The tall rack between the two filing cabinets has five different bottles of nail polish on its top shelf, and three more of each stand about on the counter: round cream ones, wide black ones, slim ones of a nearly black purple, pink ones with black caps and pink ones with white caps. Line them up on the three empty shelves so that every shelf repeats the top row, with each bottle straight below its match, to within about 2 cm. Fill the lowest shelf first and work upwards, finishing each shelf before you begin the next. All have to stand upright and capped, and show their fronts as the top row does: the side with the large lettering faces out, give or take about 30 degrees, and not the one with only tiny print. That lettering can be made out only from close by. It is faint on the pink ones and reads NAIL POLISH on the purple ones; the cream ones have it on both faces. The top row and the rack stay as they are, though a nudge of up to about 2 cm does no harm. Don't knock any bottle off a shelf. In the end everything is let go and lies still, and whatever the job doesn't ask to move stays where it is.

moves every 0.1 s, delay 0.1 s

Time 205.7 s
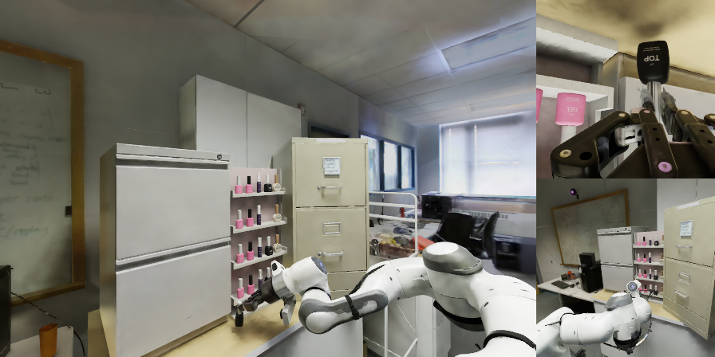C500 R475619459420554527467499406015e626567393

R538426516500522497490
R543430516499523495490
R546433518499524495490
R546435518499524495490
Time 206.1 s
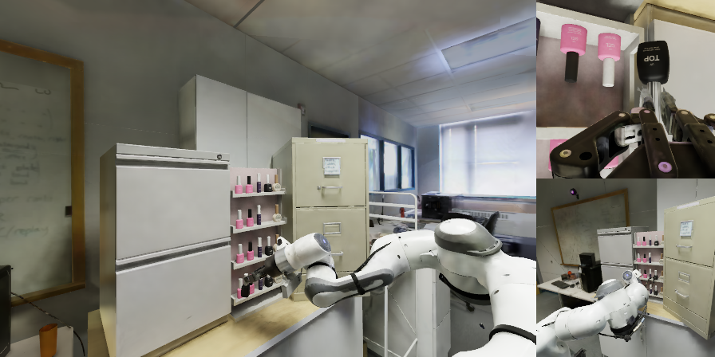C500 R481595466426552543448498414015e628550387

R546435519499523495490
R547435520499522495490
R547434521498520495490
R547434522497520496490
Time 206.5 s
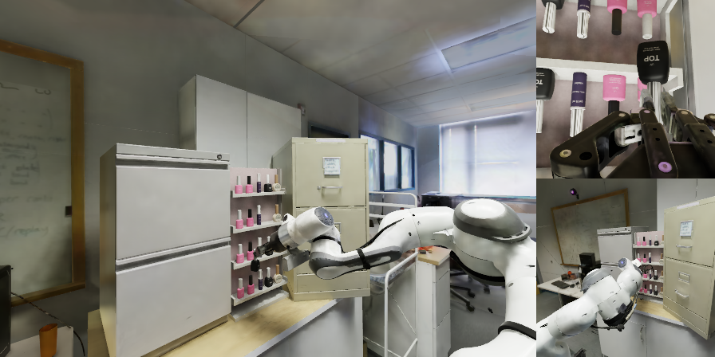C500 R491574472437553557432499427015e631536379

R547432524498519496490
R547430527498518496490
R547429528498516497490
R547428530498514497490
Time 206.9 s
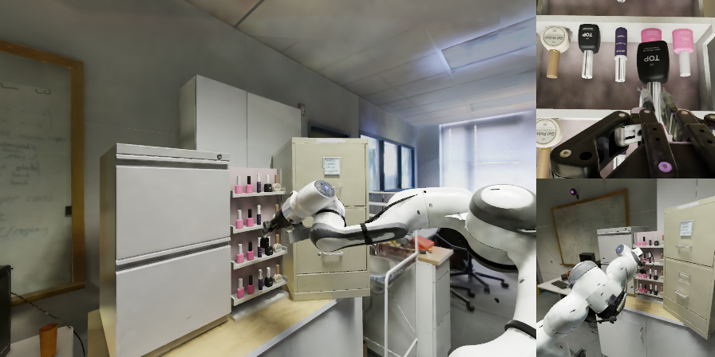C500 R500552479448553567421498439015e631528371

R542435531498510496490
R538442533498506496490
R528458532498503496490
R517472532497501496490
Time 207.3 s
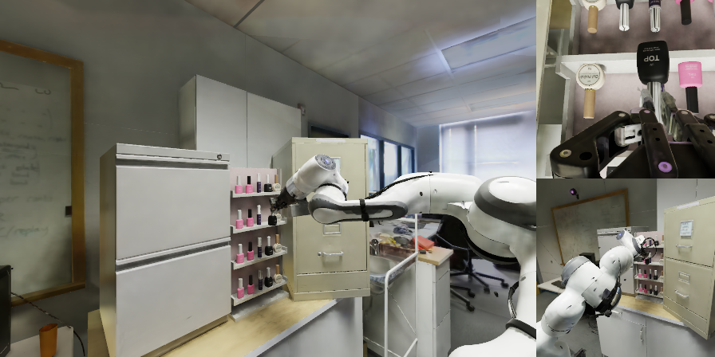C500 R509532487455552572415498448015e629524369

R512487523496500496490
R510498516496499496490
R512504510496499496490
R515507508496499496490
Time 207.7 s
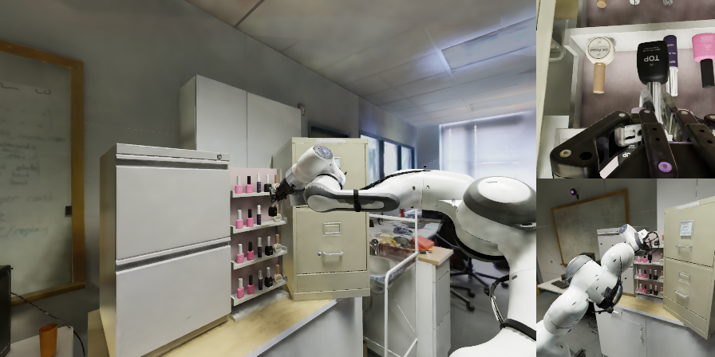C500 R508525492456552573414499449015e625524371

R517508507496499496490
R517508506496499496490
R514506505497499497490
R509504502498499498490
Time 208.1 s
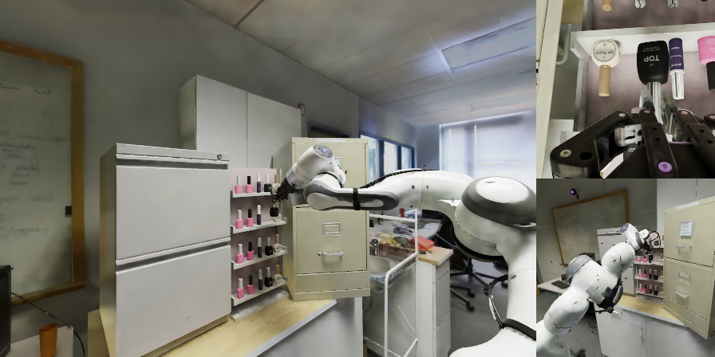C500 R510526493457555572414499449015e624524371

R505503500
R503502499
R501501498
R500500498
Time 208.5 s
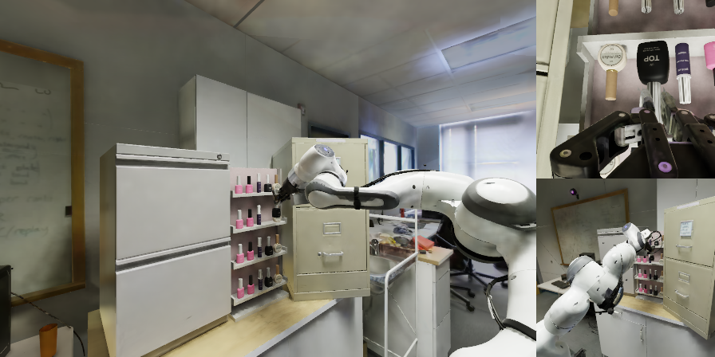C500 R512527494457556571414500449015e625524372

R500499497
R500499497
R500500498
R500501498
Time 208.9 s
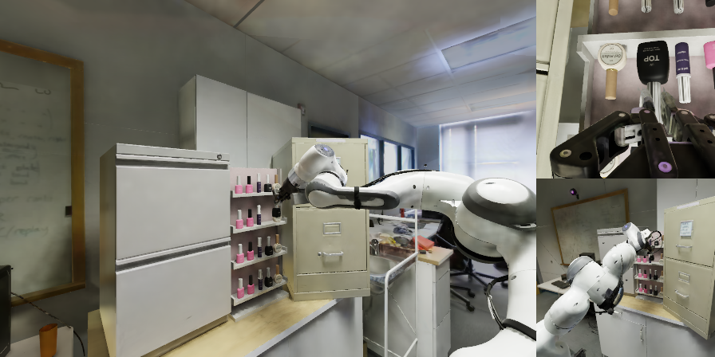C500 R512527494457556571414500448015e625524372

R500502499
R500502499
hold
hold
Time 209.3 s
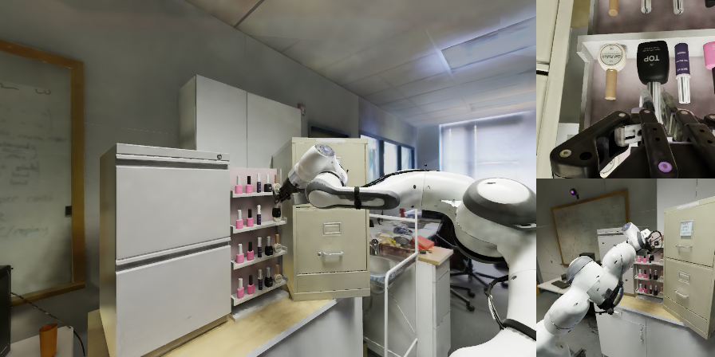C500 R512527494457556571414500448015e625524372

R494503509
R489505518
R481511529
R475515539
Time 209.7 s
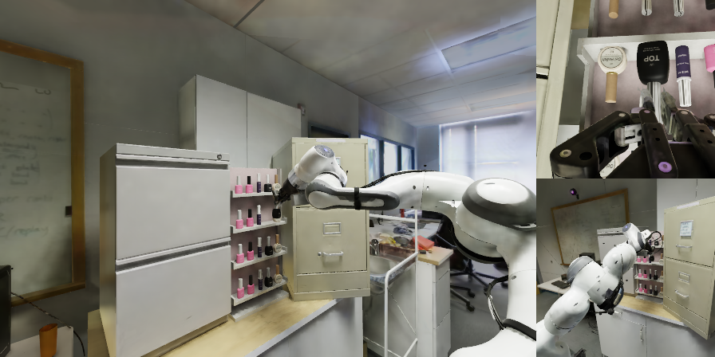C500 R512528495458557570414500449015e624525373

R473514541
R474511539
R479505534504499501490
R484501529504500501490
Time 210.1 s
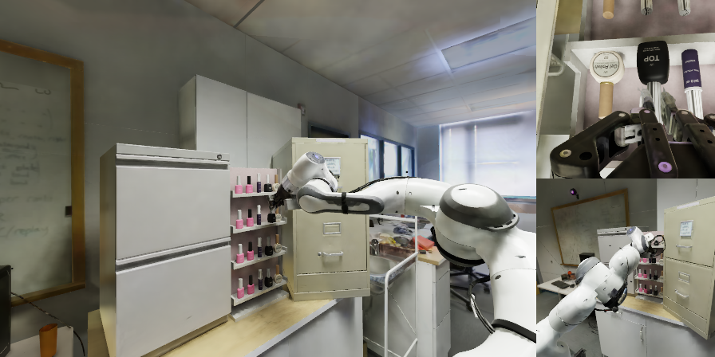C500 R506535503457559569414498448015e618528378

R489498523504500500490
R491496518504500500490
R493495514504500500490
R494496512504500500490
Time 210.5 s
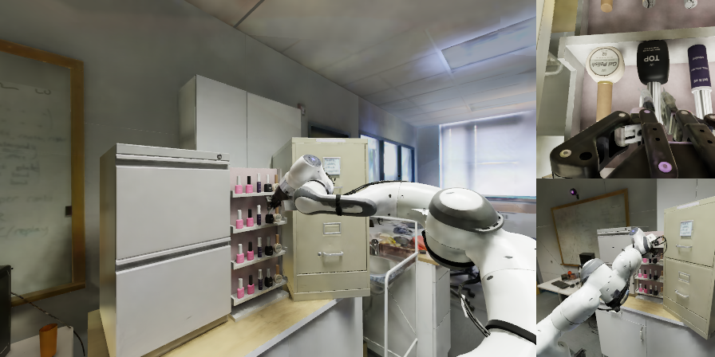C500 R504536506457558569415498448015e614531381

R494496511504500500490
R494497510504500500490
R494498509503500500490
R495499506
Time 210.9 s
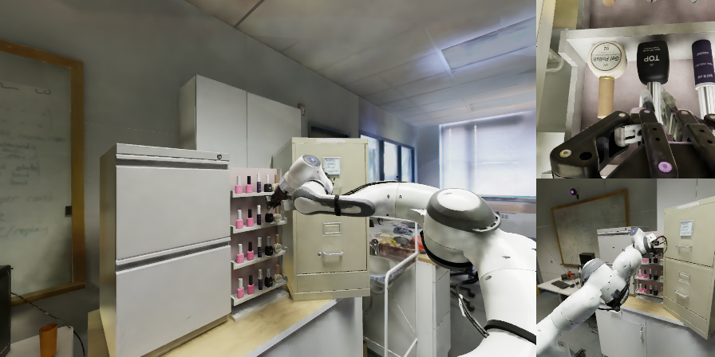C500 R504535508457557570415499448015e613531382

R497499504
R500498502
R501499500
hold
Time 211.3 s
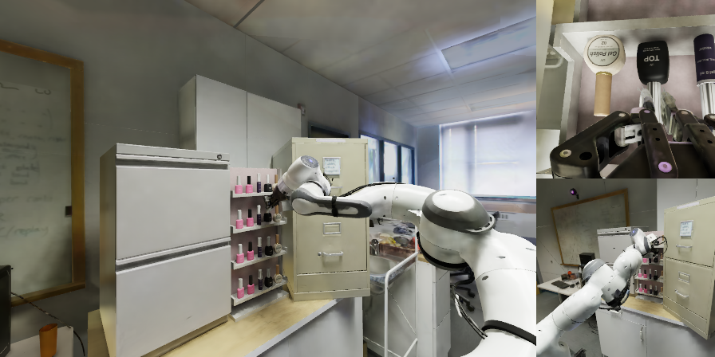C500 R502535510457556571415500448015e611532383

hold
R501501498
R501501498
R501501498
R501501498
R501501498
R501501498
R501501498
R501501498
R501501498
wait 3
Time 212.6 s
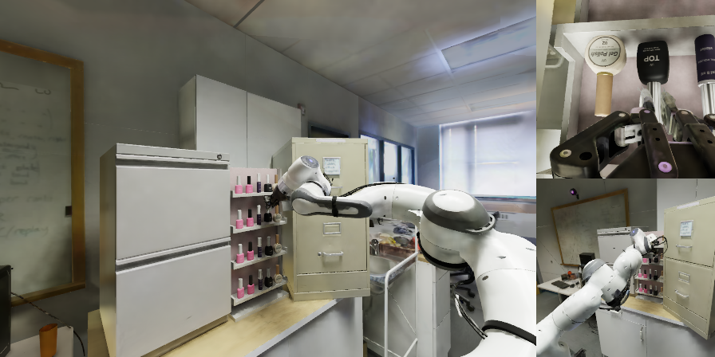C500 R503535510457556571415500448015e612532383

hold
R500498499
hold
hold
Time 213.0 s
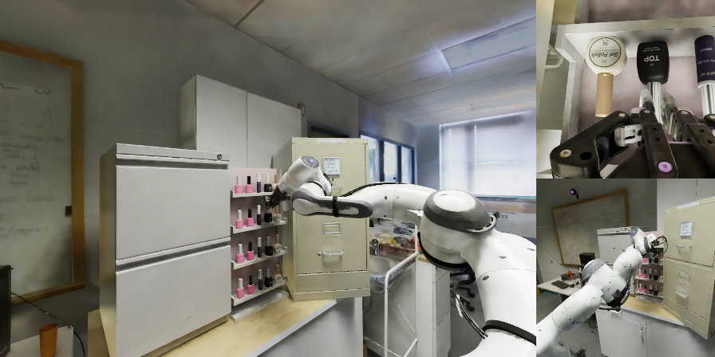C500 R503535509457556571415500448015e612532383

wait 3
R500504500
R500508500
R500509500
R500509501
R500507502500501501524
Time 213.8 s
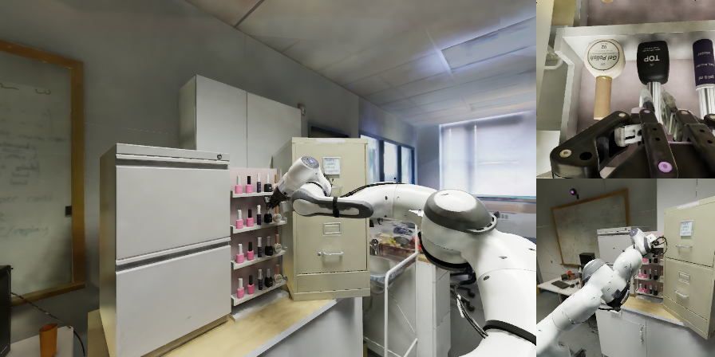C500 R503536509457557570415500447015e612532382

R500505502500501501524
R500504502501501501523
R500504502500501501514
R500505502500501500505
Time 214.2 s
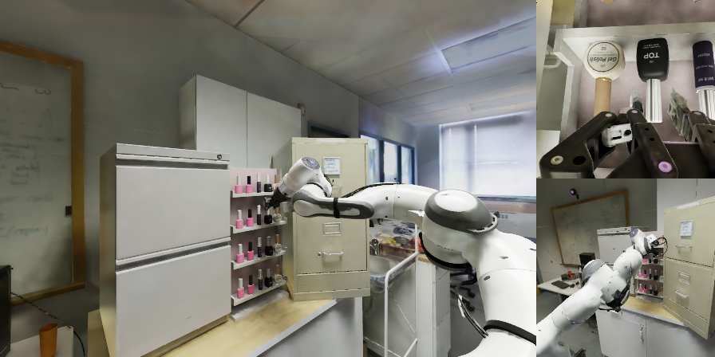C500 R503536509456556570415500447036e613532382

R500506502
R503504498
R506501493
R510497488
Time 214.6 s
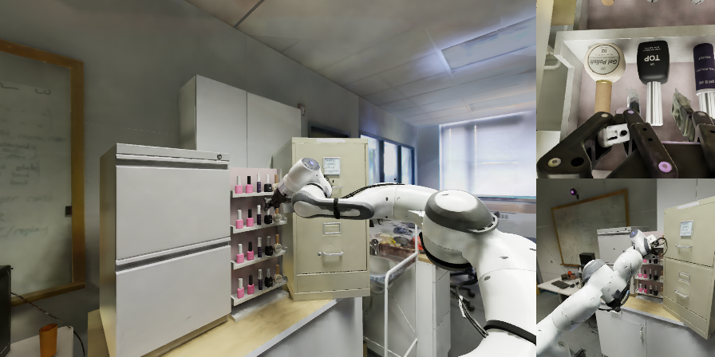C500 R503537509456556570415500447038e614531382

R513494483
R517491470
R519490458
R520491440500501499540
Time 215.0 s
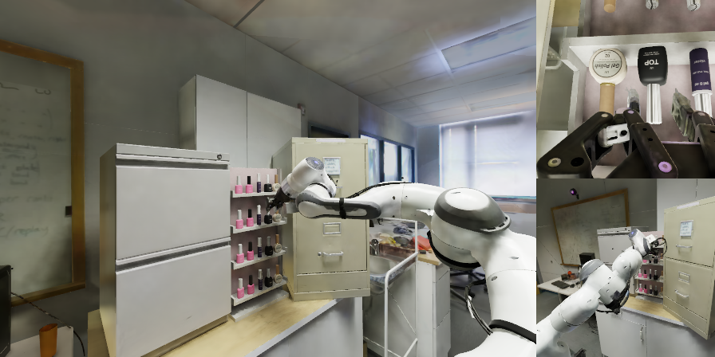C500 R506536504456556570415499447038e619530379

R520493427500501499540
R520496427500502498540
R520500432500502498537
R519502448500502498528
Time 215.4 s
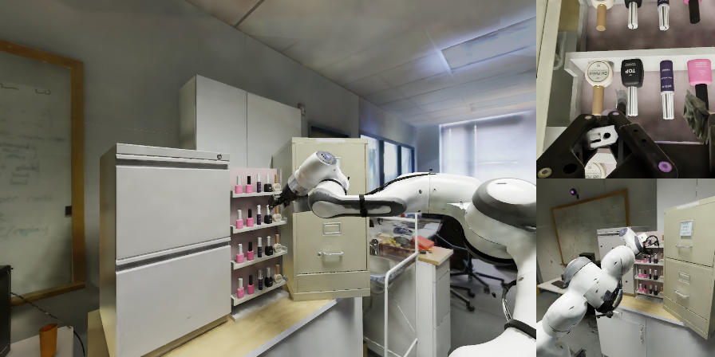C500 R511532486456555570415499447064e630524368

R517501462500501499519
R511497478500501500510
R506493488
R502490494
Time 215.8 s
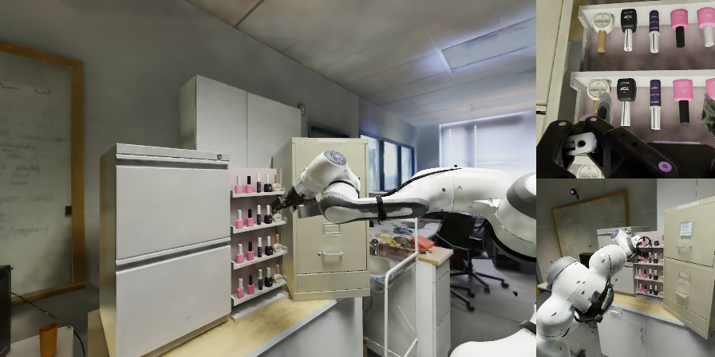C500 R516535475458557571414501448088e637521360

R500488497
R500486498
R500486498
R500487499
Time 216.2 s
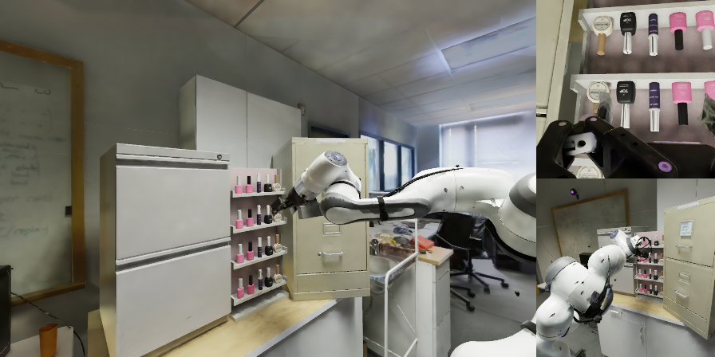C500 R516535474458557571414500448088e637521359

R500491500
R500494501
R500497502
R500498501
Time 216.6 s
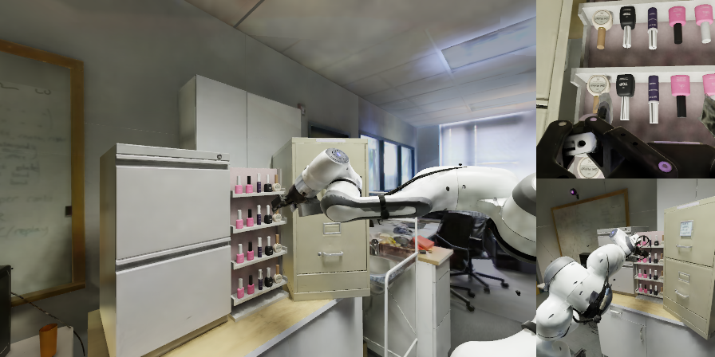C500 R516533474457556571414500448088e637521358

hold
hold
hold
hold
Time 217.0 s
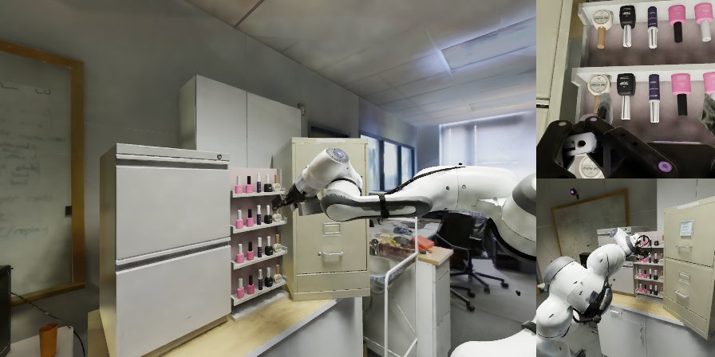C500 R516532474457556571414499449088e637521358

hold
hold
hold
hold
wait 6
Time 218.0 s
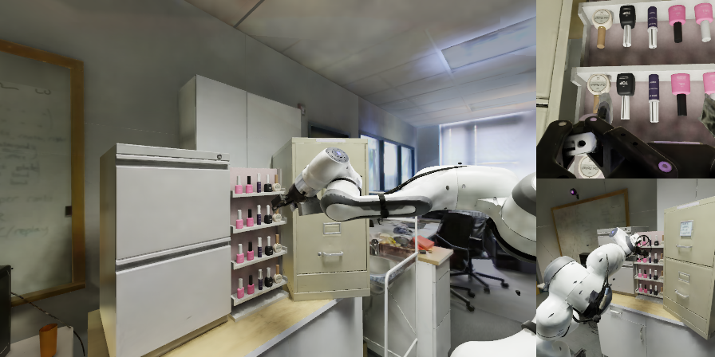C500 R516532474457556571414500449088e637521358

done
